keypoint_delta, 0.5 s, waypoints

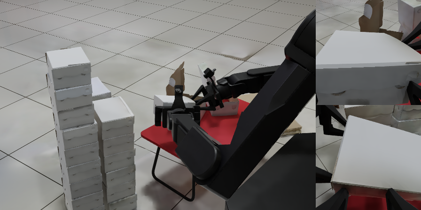R 118 695 1238, -91 36 -20, -21 1 98, 44. L 52 694 1181, -5 33 94, 100 3 4, 100. Camera 871, -1 49 87, 100 1 0

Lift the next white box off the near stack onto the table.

R516552502501505499501505509 L523560508513501493513509503
